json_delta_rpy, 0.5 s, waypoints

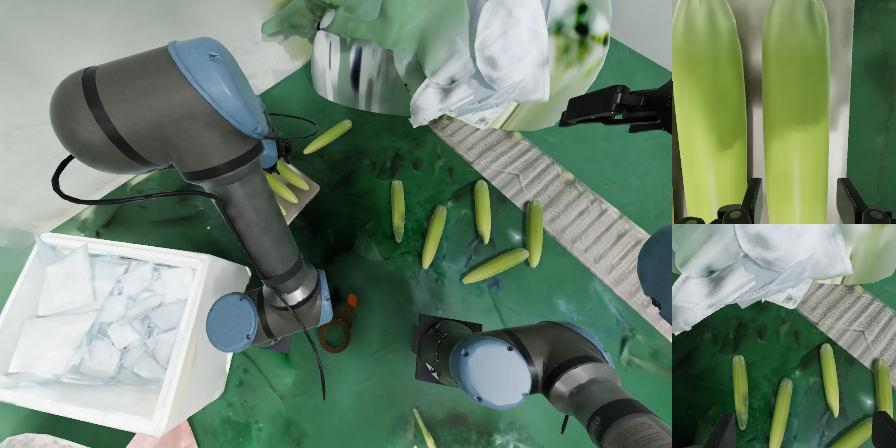R 377 -300 672, 48 2 -88, 1 -100 -2, 88. L 528 356 156, 0 0 -100, 86 -51 0, 52. Camera 77 4 1003, 28 12 -95, 16 -98 -8

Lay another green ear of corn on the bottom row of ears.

{"left": {"position": {"x": 0.0, "y": 0.0, "z": 26.0}, "grip": 0.83}}
